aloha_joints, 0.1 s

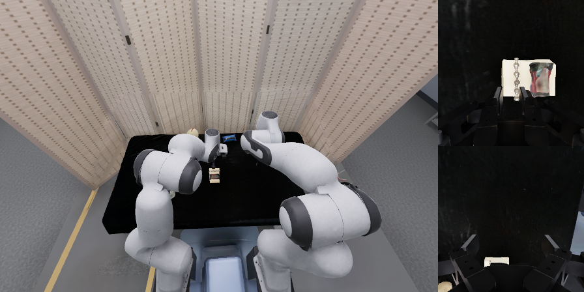R joints -10 -12 16 -136 4 124 44, 466 -194 275, 0 0 -100, -100 -8 0, 85. L joints -19 20 -1 -124 1 145 20, 534 58 100, 1 0 -100, -100 -7 -1, 24. Camera -120 33 1109, 63 -1 -78, -1 -100 1
[-0.327, 0.355, -0.017, -2.170, 0.021, 2.538, 0.349, 0.28, -0.173, -0.207, 0.284, -2.366, 0.074, 2.161, 0.765, 1.00]

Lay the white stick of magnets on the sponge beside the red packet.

[-0.300, 0.128, -0.008, -2.260, 0.000, 2.386, 0.401, 0.76, -0.173, -0.207, 0.284, -2.366, 0.074, 2.161, 0.765, 1.00]
